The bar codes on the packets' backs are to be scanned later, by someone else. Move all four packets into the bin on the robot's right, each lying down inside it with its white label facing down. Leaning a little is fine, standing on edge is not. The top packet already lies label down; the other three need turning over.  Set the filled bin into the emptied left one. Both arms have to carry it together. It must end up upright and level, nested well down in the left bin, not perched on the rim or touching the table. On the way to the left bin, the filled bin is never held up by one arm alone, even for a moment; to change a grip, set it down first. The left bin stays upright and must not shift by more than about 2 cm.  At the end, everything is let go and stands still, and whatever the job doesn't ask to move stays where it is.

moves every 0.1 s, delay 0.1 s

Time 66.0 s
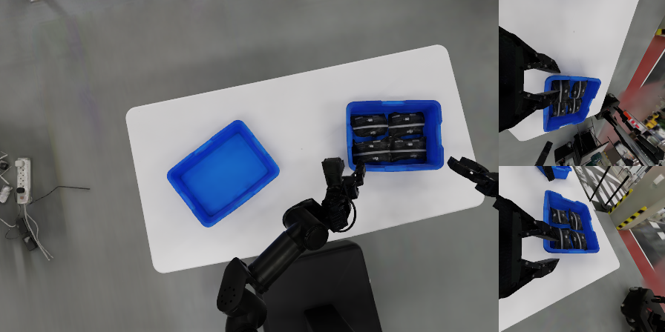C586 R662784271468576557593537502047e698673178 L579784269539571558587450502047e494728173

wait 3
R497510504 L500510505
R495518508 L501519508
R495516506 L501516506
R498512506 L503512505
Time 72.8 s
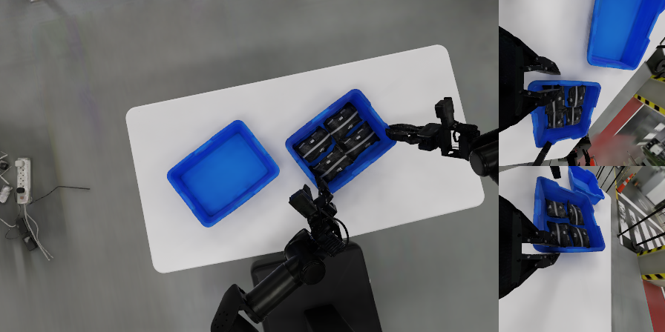C586 R614796297441576528574537555017e665696213 L546790254499581559573461556038e490735155

L479491531492502503500
L480489532493502502500
L488492521496501501500
L489493517497500502500
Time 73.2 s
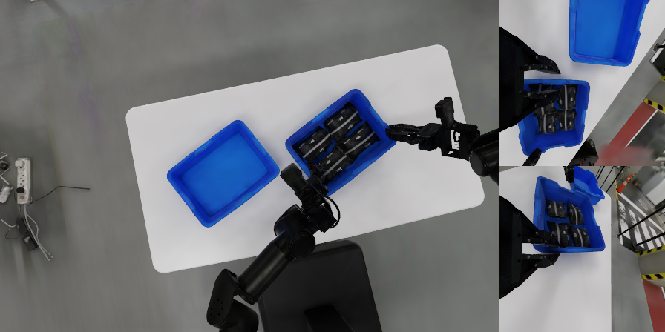C586 R614796297441576528574537555017e665696213 L539787265498587549576469557042e488729166

L492496514496501502500
L490494517497501501500
L491494514498501501500
L493495511498501501500
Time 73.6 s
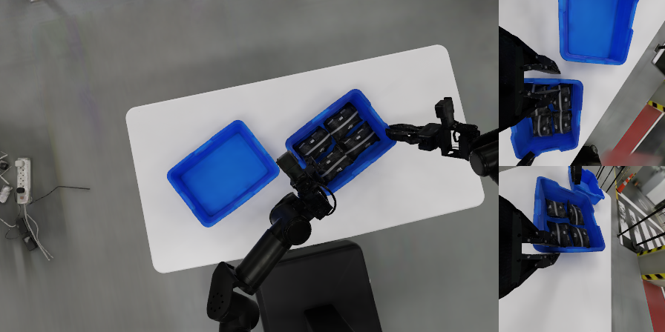C586 R614796297441576528574537555017e665696213 L536786270497590544577474558042e489726172

L495496509
L495496509498500501500
L496497508
L496496509498500500500
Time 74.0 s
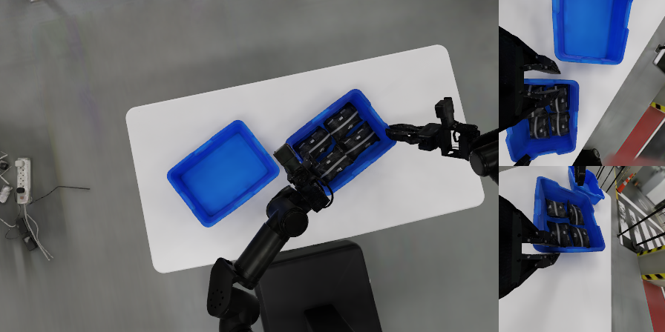C586 R614796297441576528574537555017e665696213 L534786272497591541578476558042e489724175

L496497506
L497496505
L500498502e497495504
L500498502e497496503
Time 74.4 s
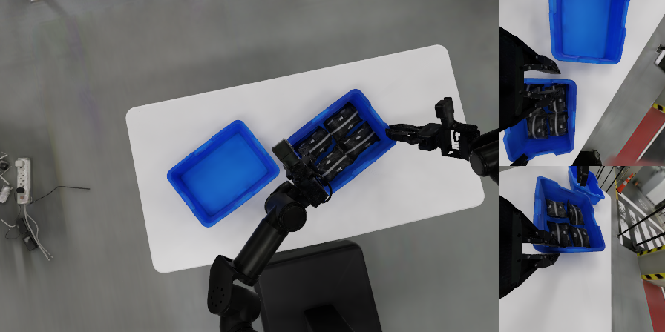C586 R614796297441576528574537555017e665696213 L533785274497592539578477559042e489722177

L499498502
hold
hold
hold
